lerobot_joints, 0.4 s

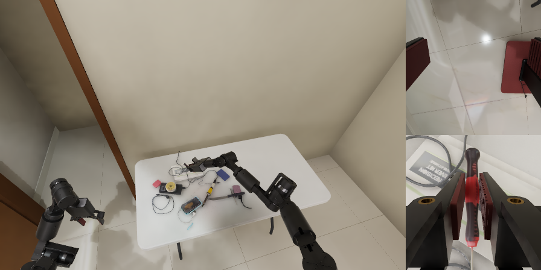R joints -27 72 52 -43 66 46 -16, 749 -13 74, 47 48 -74, 71 -71 -1, 14. L joints 52 71 -95 -113 -48 141 -50, 369 465 143, -2 0 -100, 2 -100 0, 84. Camera -57 -56 1200, 70 -4 -72, -4 -100 1
{"right_j1.pos": -27.1, "right_j2.pos": 72.2, "right_j3.pos": 52.1, "right_j4.pos": -42.7, "right_j5.pos": 66.2, "right_j6.pos": 45.9, "right_j7.pos": -15.9, "right_grip.pos": 16, "left_j1.pos": 51.7, "left_j2.pos": 71.4, "left_j3.pos": -95.3, "left_j4.pos": -112.7, "left_j5.pos": -48.3, "left_j6.pos": 141.3, "left_j7.pos": -50.2, "left_grip.pos": 98}

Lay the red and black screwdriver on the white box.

{"right_j1.pos": -27.3, "right_j2.pos": 72.4, "right_j3.pos": 52.0, "right_j4.pos": -42.1, "right_j5.pos": 66.2, "right_j6.pos": 45.1, "right_j7.pos": -16.3, "right_grip.pos": 11, "left_j1.pos": 51.7, "left_j2.pos": 71.4, "left_j3.pos": -95.3, "left_j4.pos": -112.7, "left_j5.pos": -48.3, "left_j6.pos": 141.3, "left_j7.pos": -50.2, "left_grip.pos": 100}
